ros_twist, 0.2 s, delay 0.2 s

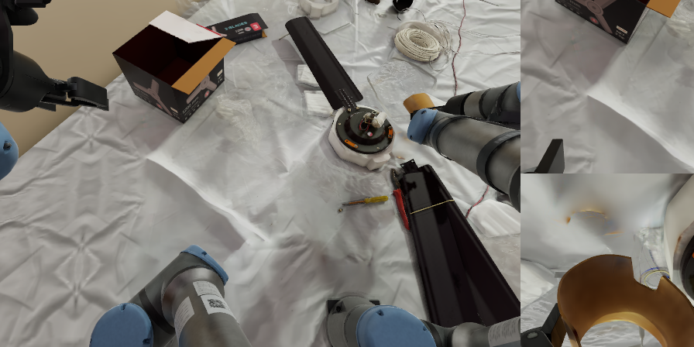R 585 -512 133, 53 10 -84, -13 99 4, 78. L 373 318 409, 47 2 -88, 2 -100 -1, 87. Camera 70 -3 750, 45 0 -89, 1 -100 0

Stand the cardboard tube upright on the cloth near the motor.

right_twist: {linear: {x: -0.109, y: 0.129, z: 0.165}, angular: {x: 0.32, y: 0.47, z: -0.35}}
right_gripper: {position: 0.038}
left_twist: {linear: {x: 0.000, y: 0.000, z: 0.000}, angular: {x: 0.00, y: 0.00, z: 0.00}}
left_gripper: {position: 0.087}
